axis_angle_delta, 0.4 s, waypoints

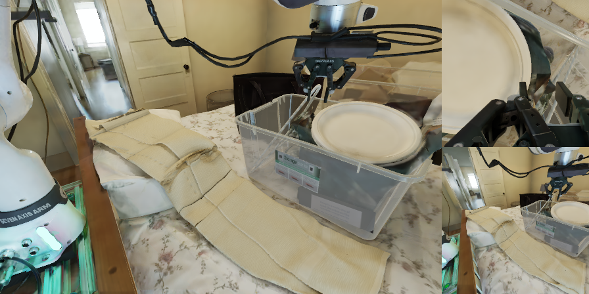R 694 -211 371, 22 14 -97, -58 81 -2, 37. Camera 187 -546 560, 45 73 -52, 84 -54 -4

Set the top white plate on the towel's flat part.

position: 2.7 0.1 -7.3; rotation: 0.73 0.55 0.41 6.0; gripper: 3.7
